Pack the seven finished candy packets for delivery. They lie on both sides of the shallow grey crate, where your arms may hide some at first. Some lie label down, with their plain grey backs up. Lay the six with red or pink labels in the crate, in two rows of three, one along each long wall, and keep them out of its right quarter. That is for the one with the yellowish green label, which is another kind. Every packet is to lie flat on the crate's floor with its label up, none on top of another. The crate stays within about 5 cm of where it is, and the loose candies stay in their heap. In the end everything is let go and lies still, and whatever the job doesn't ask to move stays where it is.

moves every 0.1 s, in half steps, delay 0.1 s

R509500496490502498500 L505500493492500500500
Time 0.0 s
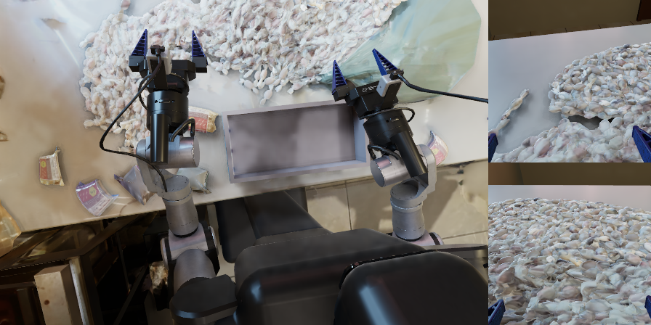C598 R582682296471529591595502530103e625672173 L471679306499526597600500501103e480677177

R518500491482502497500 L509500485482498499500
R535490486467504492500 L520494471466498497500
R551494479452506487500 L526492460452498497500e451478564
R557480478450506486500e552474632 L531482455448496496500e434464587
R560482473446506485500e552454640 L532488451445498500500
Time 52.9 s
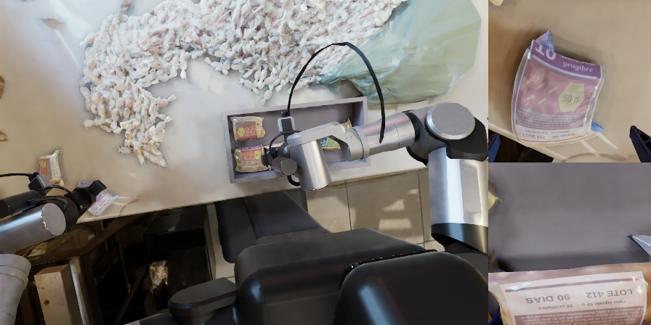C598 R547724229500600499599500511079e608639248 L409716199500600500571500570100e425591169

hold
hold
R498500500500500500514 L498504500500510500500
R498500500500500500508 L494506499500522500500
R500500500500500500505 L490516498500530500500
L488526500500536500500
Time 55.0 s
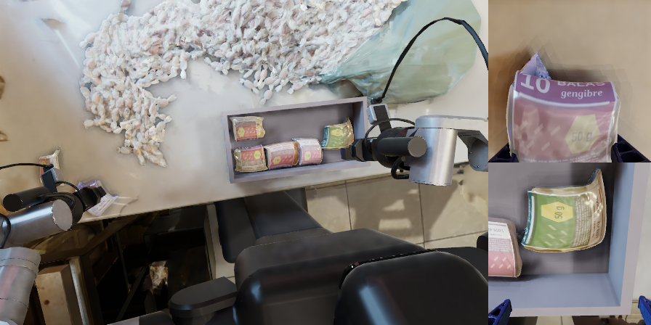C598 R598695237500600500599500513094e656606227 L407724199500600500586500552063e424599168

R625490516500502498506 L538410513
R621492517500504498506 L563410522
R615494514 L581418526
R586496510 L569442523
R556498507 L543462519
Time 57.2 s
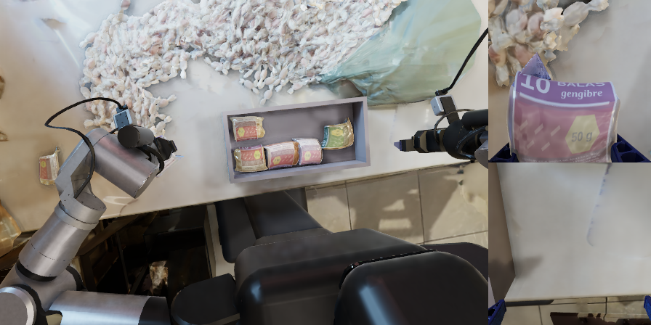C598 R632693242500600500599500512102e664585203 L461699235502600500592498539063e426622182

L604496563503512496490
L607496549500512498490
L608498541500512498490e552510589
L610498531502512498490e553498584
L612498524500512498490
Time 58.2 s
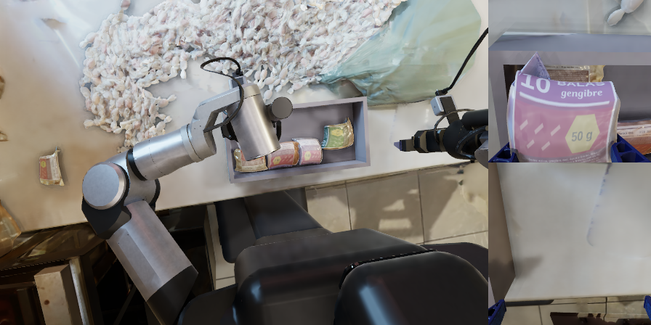C598 R632693242500600500599500512102e664585203 L521698251508600501598492519063e458636224

L607510496500512498490
L578534499500508500490
L553554502500506500490e545508511
L524576503e524516501
L509584506
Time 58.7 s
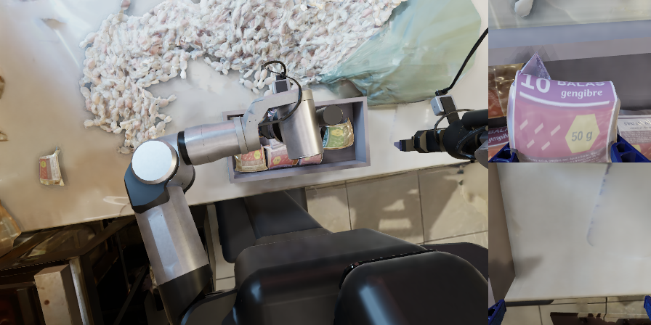C598 R632693242500600500599500512102e664585203 L542706250509600501599491511063e475637231

L502574500
L505556497
L504534499
L500522498
L500510500
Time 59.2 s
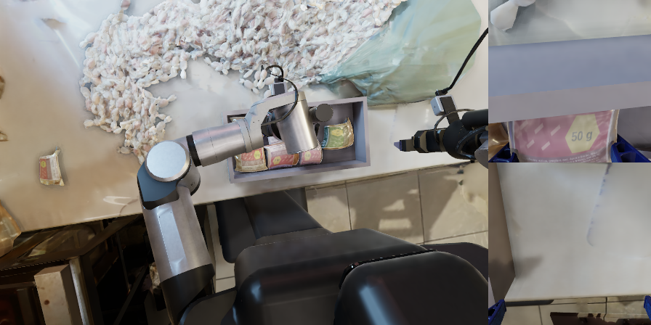C598 R632693242500600500599500512102e664585203 L543721251509600501599491511063e478642229

L500504498
hold
hold
L502502498500500500514
L500502500500500500510
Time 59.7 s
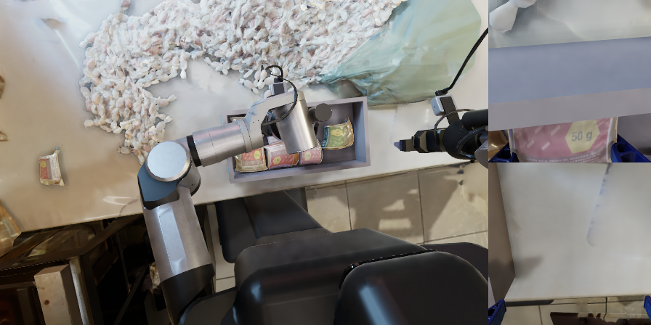C598 R632693242500600500599500512102e664585203 L543721251509600501599491511063e478643229

L500500500500500500507
hold
hold
hold
L498482500
L496466499
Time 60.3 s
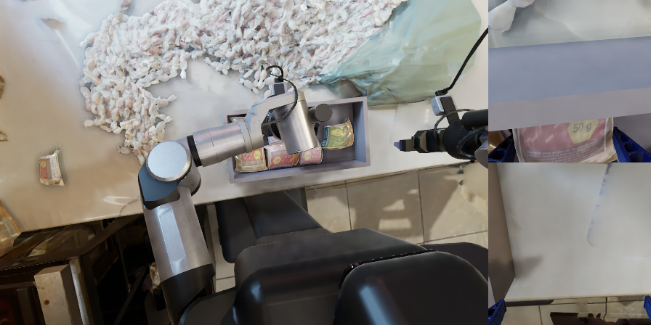C598 R632693242500600500599500512102e664585203 L543721251509600501599491511072e477642229

L494428501
L488400500
L465410499504492501500
L442432493506484503500
L409468485505478507500
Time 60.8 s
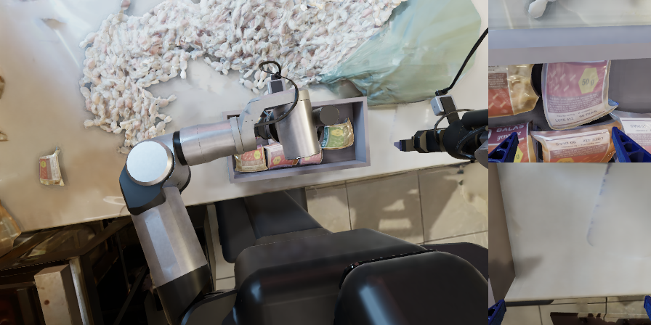C598 R632693242500600500599500512102e664585203 L537703250507600502598492516072e470635230

L390492479505472507500
L379506475504468509506e401472452
L381504475504468509506e406464447
L379506473504470509506
L379508473504470509500
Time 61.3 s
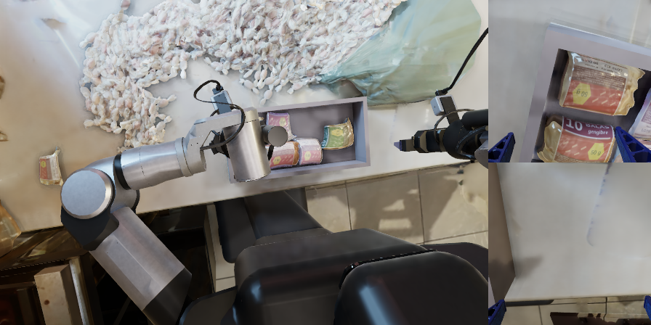C598 R632693242500600500599500512102e664585203 L507701245498600507590498543078e448628219

L379506475504468509500
L381506475504466509500
L381506475504466509506
L378506477504468509506
L376506476504468509505
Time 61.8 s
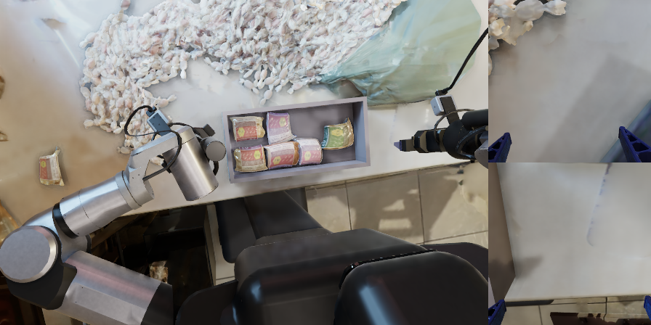C598 R632693242500600500599500512102e664585203 L475703239487599509573503568084e430618199

L377506474504466509500
L377508474504466509500
L376508476504466509500
L374506476504466509506
L374506476504466509506
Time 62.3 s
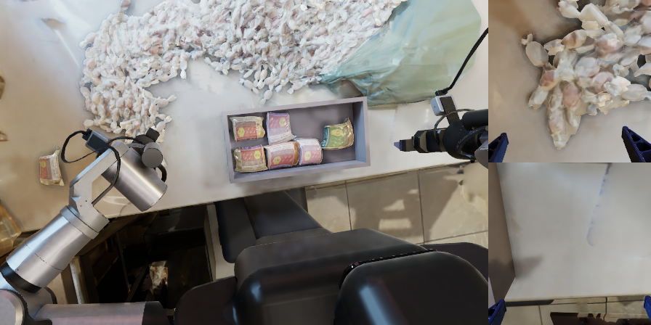C598 R632693242500600500599500512102e664585203 L439704233476597508546504589090e424604181

L375508474502466511506e499474465
L373508471502466511500
L375506474504464509500
L372504475504464509500
L373506473504466509505
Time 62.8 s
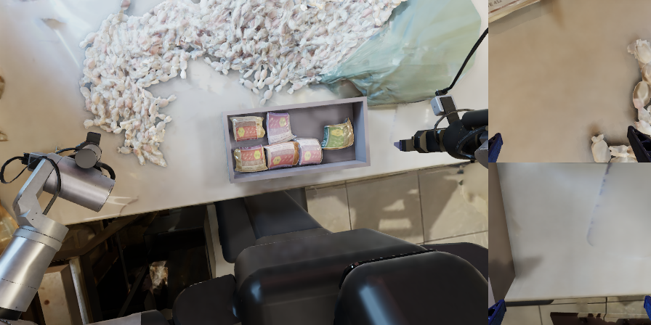C598 R632693242500600500599500512102e664585203 L410706227467594503519503598096e424598175

L371506473504466511505
L385510474504468511505
L400516479504472509500
L438532486501482504500
L469542494500492502500
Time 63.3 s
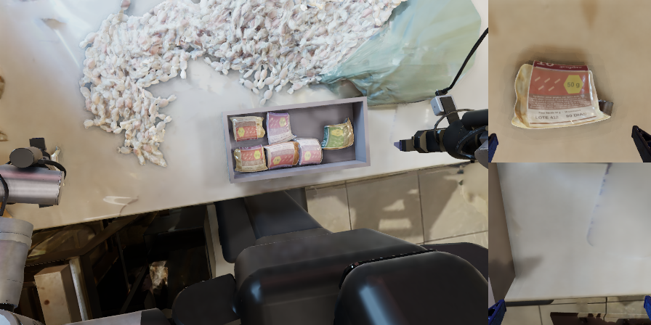C598 R632693242500600500599500512102e664585203 L381709221459591497492500600103e423602175

L492538498
L496524497
L498512500
L498504500
hold
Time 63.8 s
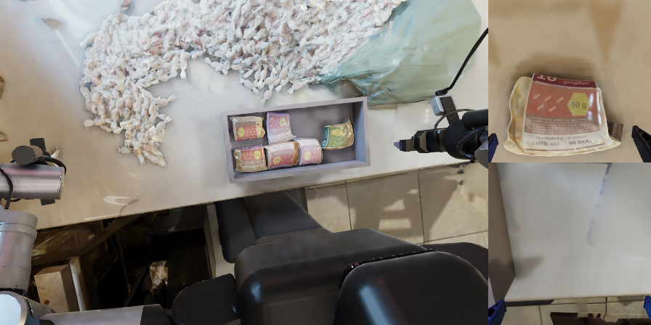C598 R632693242500600500599500512102e664585203 L379716221459591496490500599103e423608176

hold
hold
L493516497500504500500
L483530493500510500500
L488540489500506500500
L493542493
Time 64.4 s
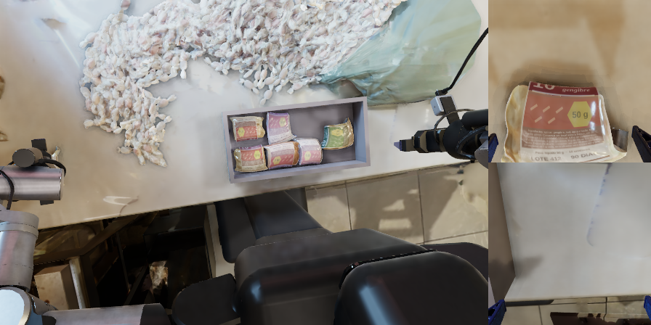C598 R632693242500600500599500512102e664585203 L377721220459591498495500600103e423611177

L500532498
L498518498
L498506500500500500460
L498502500500500500460
L498500500500500500460
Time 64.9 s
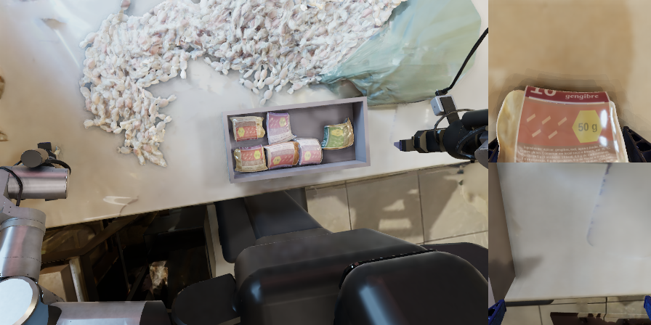C598 R632693242500600500599500512102e664585203 L377726220459591498495500600079e423615177

L500500500500500500460
L500500500500500500460
L500500500500500500460
L500500500500500500460
hold
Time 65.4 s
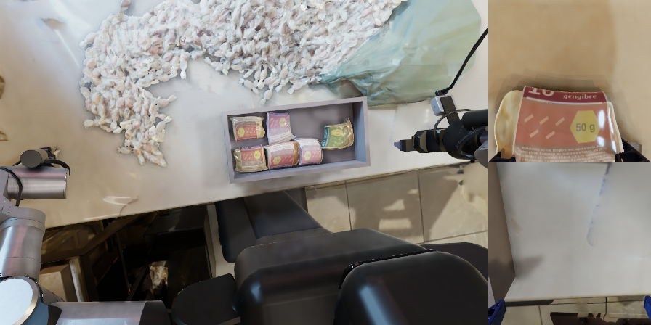C598 R632693242500600500599500512102e664585203 L377726220459591498495500600062e423614177

L500478500
L500456500
L517426505
L539410510
L566410519
L584418520
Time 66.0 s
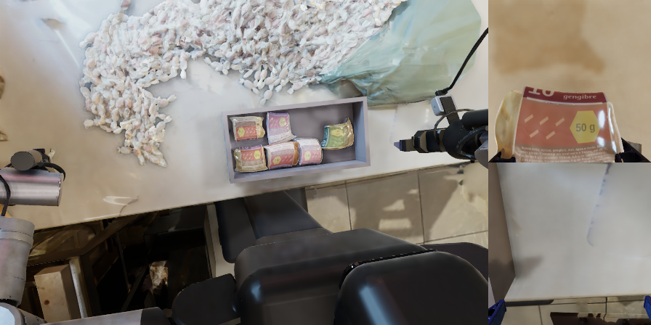C598 R632693242500600500599500512102e664585203 L384707220459591497493500600062e423601174

L570444518
L542462512
L518482503
L505492505
hold
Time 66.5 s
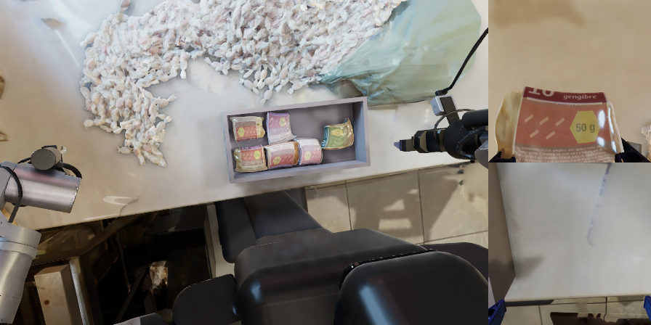C598 R632693242500600500599500512102e664585203 L394699223459591498495500600062e424593173

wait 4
L515498509500504500490
L530498516500508500490
L567500535502516498490
L595502547502524498490
L616502555501530496490
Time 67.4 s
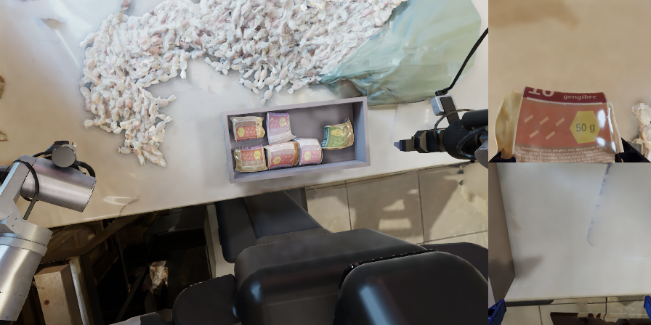C598 R632693242500600500599500512102e664585203 L406699229459591503505499600062e424596175

L618500555500530498490
L617498559502530498490
L617500557503530496490
L617500557503530496490
L617498557502530498490
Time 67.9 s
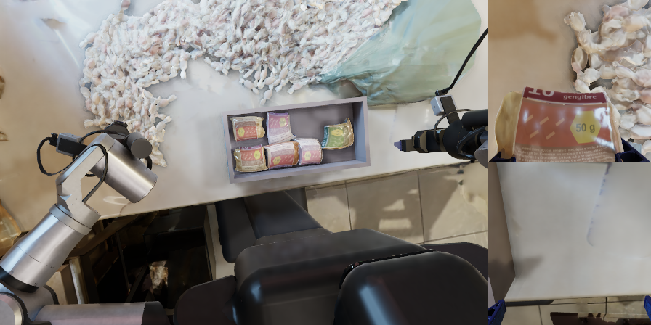C598 R632693242500600500599500512102e664585203 L433699242462592513529499596062e424608184

L617498557502530498490e524574566
L616500553502530498490e533570570
L617498547503528496490
L618498541502530498490
L618498535502532498490
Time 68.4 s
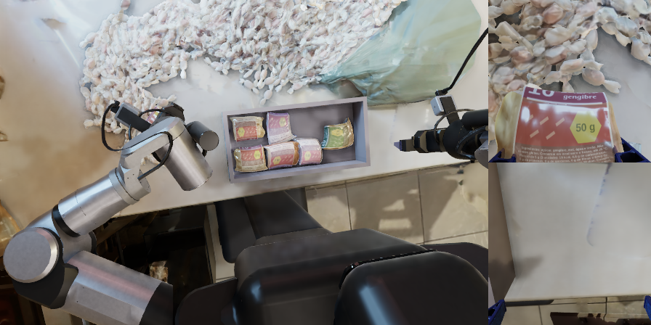C598 R632693242500600500599500512102e664585203 L463698255468592524553496585062e432624201

L619500527500530498490
L620500521500530500490e562512571
L621500515502532500490e564500569
L621498507502532498490
L622500501500532498490
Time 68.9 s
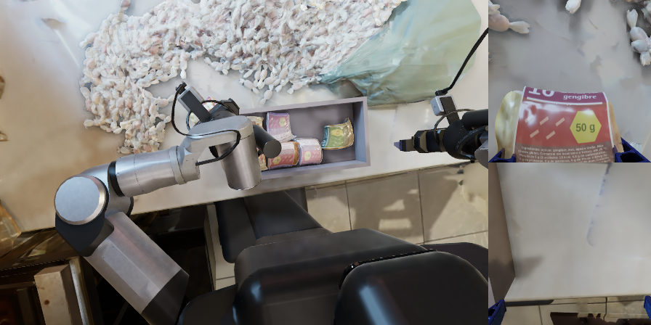C598 R632693242500600500599500512102e664585203 L499698261479592534576494564062e451630221

L622500493502532500490
L622500489502532500490e584492551
L625500487500532498490e587482547
L622498489502532498490
L623500485502532500490
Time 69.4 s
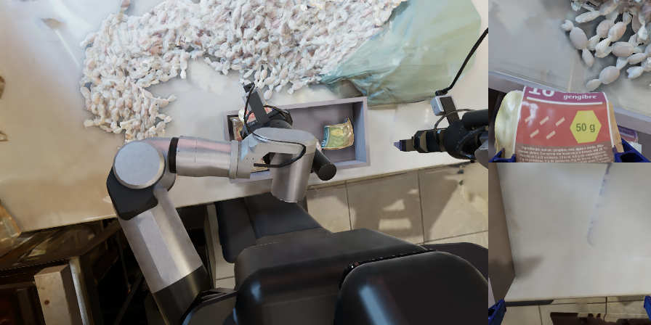C598 R632693242500600500599500512102e664585203 L528698258490592539590493542062e470630232

L625500487502532500490
L620502489502530498490e594476520
L614506489502528498490e589472513
L584528496502522500490
L562550498500514500490
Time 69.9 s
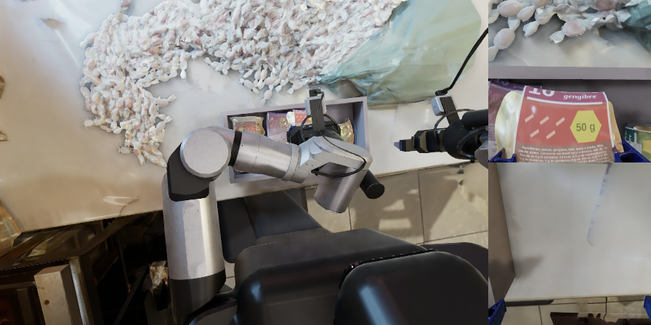C598 R632693242500600500599500512102e664585203 L561700255503591542599491513062e494629236

L530574502
L514586503
L502576502
L502560498
L502538500
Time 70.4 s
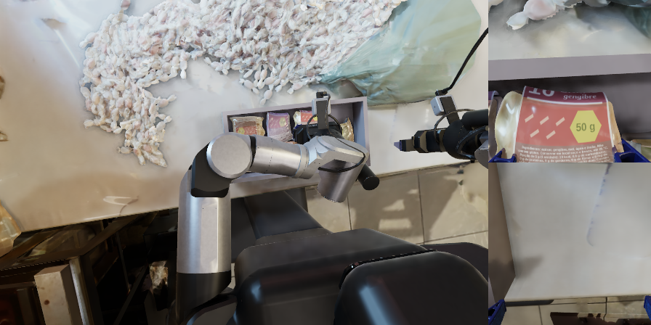C598 R632693242500600500599500512102e664585203 L566716256504591541599491511062e500635234

L500524498
L502510498
L501504496
hold
hold
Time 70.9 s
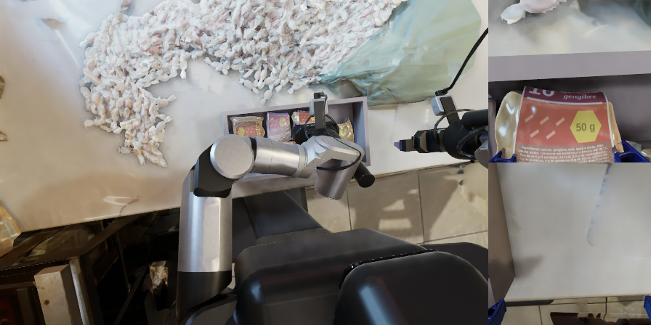C598 R632693242500600500599500512102e664585203 L566720256503591541599491511062e501638233

L502502498500500500514
L502502498500500500514
L500502500500500500511
hold
hold
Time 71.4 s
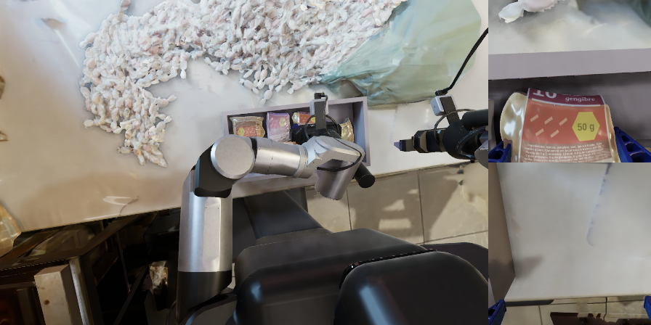C598 R632693242500600500599500512102e664585203 L566720255503591541599491511074e501637233

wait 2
L498482500
L498464500
L494426501
L488398500
L461406501
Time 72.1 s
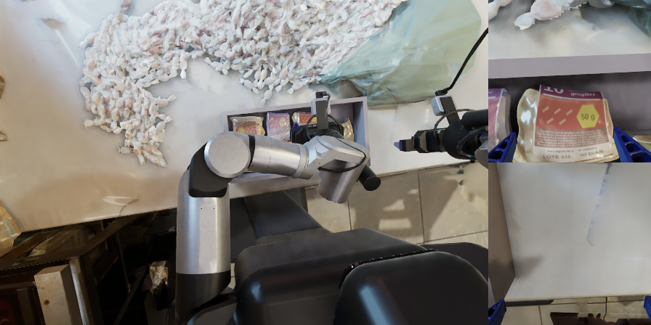C598 R632693242500600500599500512102e664585203 L564707255502591541599492512074e495632235

L435430500
L402460500500502500509
L386478498500502498509
L375490492500500500509
L377490493500502500505
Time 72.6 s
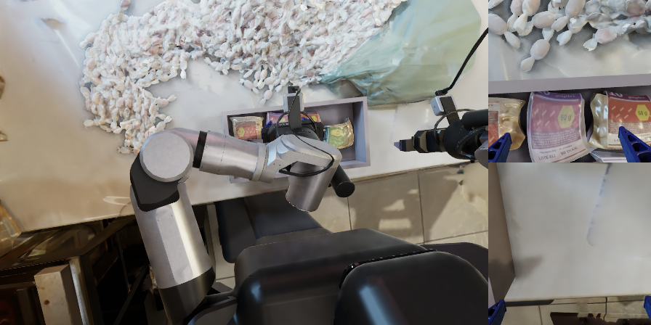C598 R632693242500600500599500512102e664585203 L541697256503591542599491512084e474624234

L379488495500502500507
L376488497500500500505
L378488497500500500508
L376490497498500500506
L381490495498500498508e406462394
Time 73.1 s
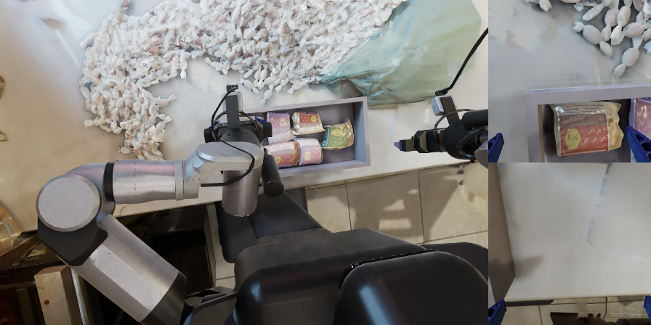C598 R632693242500600500599500512102e664585203 L508695256503591542599492511096e444615219

L385490496500498498505e425462392
L417494496
L447496498
L478496500
L494498501
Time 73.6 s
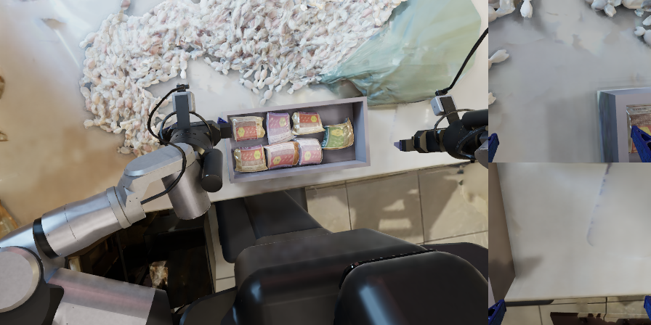C598 R632693242500600500599500512102e664585203 L486693255504591542599491511102e429607199

hold
hold
hold
hold
hold
